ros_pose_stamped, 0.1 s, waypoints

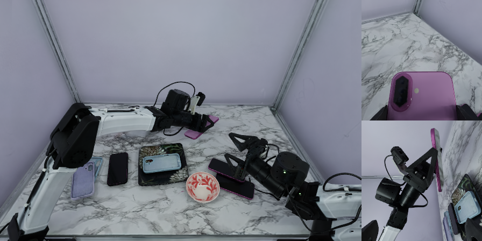R 244 -170 195, 82 57 -3, -2 -2 -100, 94. L 415 -109 154, 41 -79 -45, -73 -58 35, 71. Camera -175 0 652, 77 -1 -64, 0 -100 2
right_pose: {position: {x: 0.2443, y: -0.1701, z: 0.1953}, orientation: {x: -0.636, y: 0.330, z: -0.322, w: 0.619}}
right_gripper: {position: 0.0938}
left_pose: {position: {x: 0.4152, y: -0.1089, z: 0.1545}, orientation: {x: 0.803, y: -0.285, z: 0.384, w: 0.356}}
left_gripper: {position: 0.0713}

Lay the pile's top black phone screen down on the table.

right_pose: {position: {x: 0.2443, y: -0.1698, z: 0.1967}, orientation: {x: -0.635, y: 0.329, z: -0.322, w: 0.620}}
right_gripper: {position: 0.0942}
left_pose: {position: {x: 0.4351, y: -0.1189, z: 0.0745}, orientation: {x: 0.804, y: -0.430, z: 0.340, w: 0.230}}
left_gripper: {position: 0.0550}
